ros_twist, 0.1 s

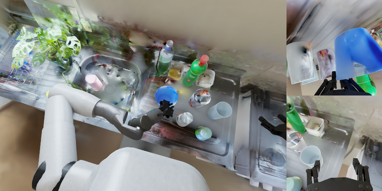R 365 -434 366, 76 32 -56, 39 -92 0, 72. L 344 -54 235, 60 -47 -65, 74 64 21, 7. Camera 141 38 923, 30 8 -95, 27 -96 0

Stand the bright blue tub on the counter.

right_twist: {linear: {x: 0.000, y: 0.000, z: 0.000}, angular: {x: 0.00, y: 0.00, z: 0.00}}
right_gripper: {position: 0.072}
left_twist: {linear: {x: -0.004, y: 0.006, z: -0.053}, angular: {x: 0.06, y: 0.09, z: 0.00}}
left_gripper: {position: 0.000}
